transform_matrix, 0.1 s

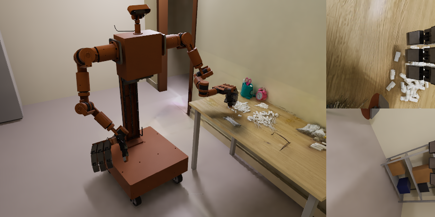R 505 -447 17, 58 15 -80, -16 98 7, 114, tips -129 -30 147, -226 -162 111, -205 -196 107, -176 -221 95. L 447 564 61, 24 -18 -95, -71 64 -30, 70, tips -135 55 132, -163 133 128, -139 162 127, -112 185 116. Base. Camera 1588 -908 987, -72 51 -47, 58 81 0
right matrix: -0.797 -0.161 0.583 0.505 -0.091 0.985 0.148 -0.447 -0.598 0.065 -0.799 0.017; gripper: 0.114; thumb: -0.129 -0.030 0.147; index: -0.226 -0.162 0.111; middle: -0.205 -0.196 0.107; ring: -0.176 -0.221 0.095
left matrix: -0.660 -0.712 0.240 0.447 -0.751 0.637 -0.175 0.564 -0.028 -0.296 -0.955 0.061; gripper: 0.070; thumb: -0.135 0.055 0.132; index: -0.163 0.133 0.128; middle: -0.139 0.162 0.127; ring: -0.112 0.185 0.116
base: 0.000 0.000 0.000

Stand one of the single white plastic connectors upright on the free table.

right index: -0.225 -0.162 0.112
left matrix: -0.654 -0.720 0.233 0.449 -0.756 0.632 -0.170 0.562 -0.024 -0.287 -0.958 0.047; gripper: 0.069
